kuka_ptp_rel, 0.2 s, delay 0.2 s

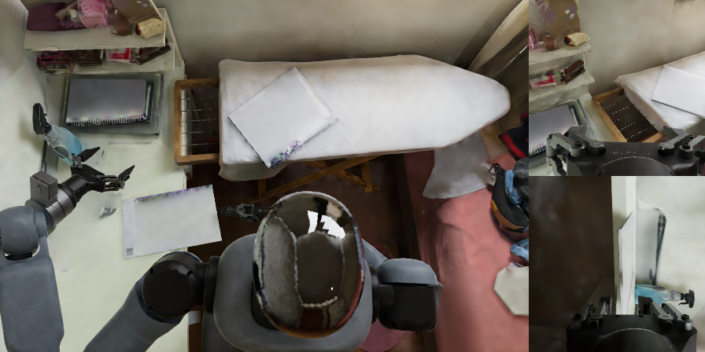R joints -56 67 -23 84 -90 34 20, 252 191 8, 7 99 -15, 1 15 99, 36. L joints 129 -51 -109 -123 -53 34 51, 306 433 312, 76 -35 -56, -41 -91 0, 103. Camera -34 53 1270, 31 1 -95, 6 -100 1

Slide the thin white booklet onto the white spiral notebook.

R: PTP_REL {A1 0.44, A2 0.91, A3 -0.58, A4 -0.62, A5 0.19, A6 -0.44, A7 -0.45}
R: GRIP(35.4)
